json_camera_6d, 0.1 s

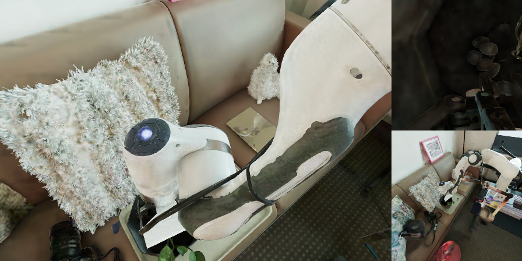R -77 220 589, -2 62 78, -92 30 -26, 23. Camera 697, 2 -62 -78
{"arm": {"position": [-0.077, 0.220, 0.589], "rotation": [0.390, 0.725, -0.567, -0.921, 0.296, -0.255], "gripper": 0.023}}

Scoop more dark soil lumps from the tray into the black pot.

{"arm": {"position": [-0.076, 0.208, 0.572], "rotation": [0.392, 0.724, -0.568, -0.920, 0.297, -0.257], "gripper": 0.035}}
